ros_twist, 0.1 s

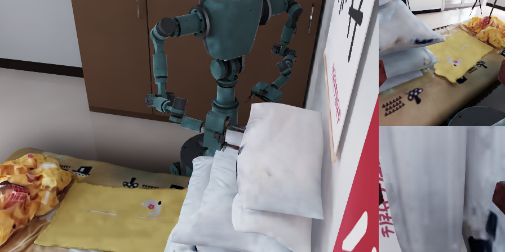R 693 -396 693, 82 58 -6, -2 -6 -100, 86. L 276 19 500, 13 -94 -32, -98 -17 8, 86. Base. Head -25 43. Camera 1667 -1210 1610, -71 42 -56, 51 86 0

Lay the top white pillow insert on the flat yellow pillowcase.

right_twist: {linear: {x: 0.048, y: 0.029, z: -0.004}, angular: {x: 0.00, y: 0.00, z: 0.00}}
right_gripper: {position: 0.086}
left_twist: {linear: {x: 0.000, y: 0.000, z: 0.000}, angular: {x: 0.00, y: 0.00, z: 0.00}}
left_gripper: {position: 0.086}
cmd_vel: {linear: {x: 0.000, y: 0.000}, angular: {z: 0.00}}
head: {pan: 0.00, tilt: 0.00}
